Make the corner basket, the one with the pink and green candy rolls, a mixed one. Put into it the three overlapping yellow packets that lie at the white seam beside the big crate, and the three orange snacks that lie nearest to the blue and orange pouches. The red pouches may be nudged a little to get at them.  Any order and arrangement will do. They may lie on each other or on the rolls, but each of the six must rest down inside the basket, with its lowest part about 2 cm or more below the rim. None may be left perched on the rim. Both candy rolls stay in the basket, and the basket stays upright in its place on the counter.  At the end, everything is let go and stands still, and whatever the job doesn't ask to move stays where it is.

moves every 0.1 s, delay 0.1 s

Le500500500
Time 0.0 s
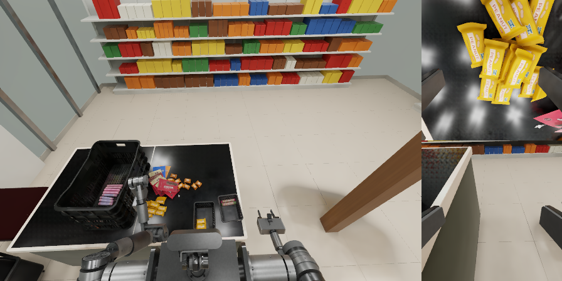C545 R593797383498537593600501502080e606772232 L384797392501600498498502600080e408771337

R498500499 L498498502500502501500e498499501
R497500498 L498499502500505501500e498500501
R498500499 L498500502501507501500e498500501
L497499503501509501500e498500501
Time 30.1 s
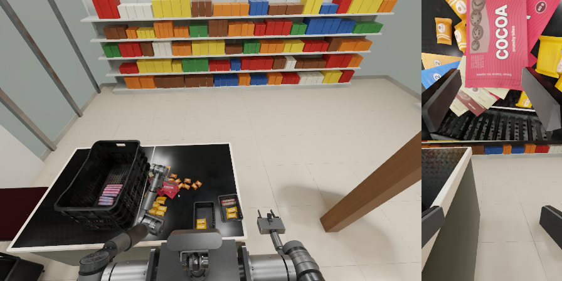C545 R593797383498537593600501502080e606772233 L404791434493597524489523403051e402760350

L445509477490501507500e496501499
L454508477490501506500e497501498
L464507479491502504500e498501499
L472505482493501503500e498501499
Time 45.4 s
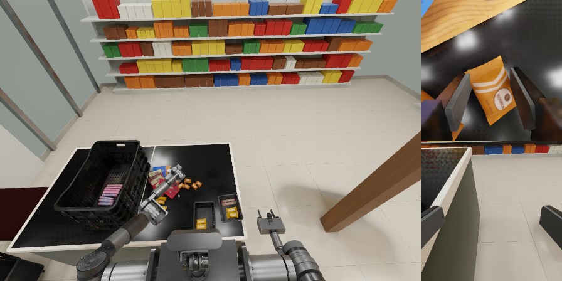C545 R593797383498537593600501502080e606772233 L415819471475587542563482576036e408738365

L502498498501501502505
L503500497501501505500
L504503496501501505500e503500500
L505502497501501504500
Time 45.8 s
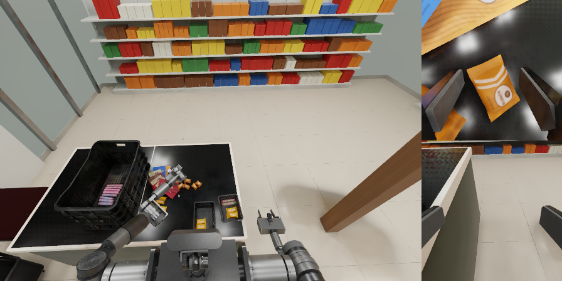C545 R593797383498537593600501502080e606772233 L416819470472586543564484575047e408740364

L501502499501501503495
L501504499500501501495
L501503499500500500494
L501502500500500500494
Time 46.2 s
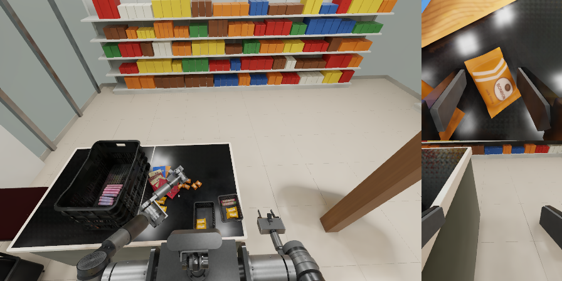C545 R593797383498537593600501502080e606772233 L416820469469585544565485574042e408740364

L500502500500500500494
L500500500500500500494
L500500500500500500494
L500501499500500500494
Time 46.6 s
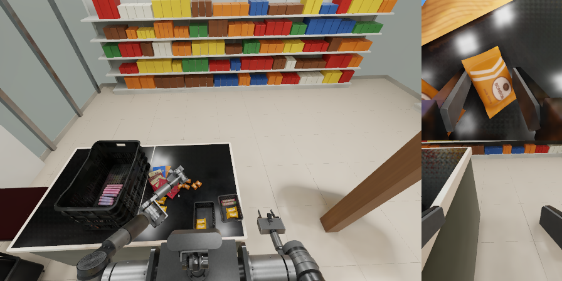C545 R593797383498537593600501502080e606772233 L417820470469584544566485574034e409739364

L500500500500500500494
L501501500500500500494e498497502
L500500500500500500494
L498499500500500501494
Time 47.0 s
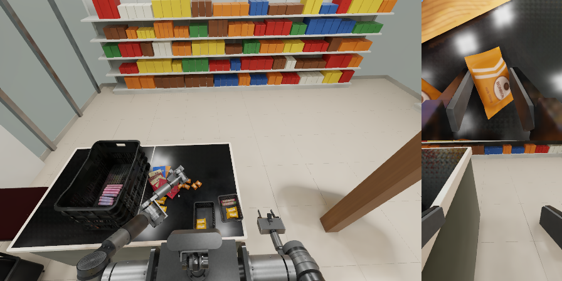C545 R593797383498537593600501502080e606772233 L417819470469584544566485574030e409739364

L499500500500500500495
L500501500500500500494
L500501499500500500495
L500501499500500500495
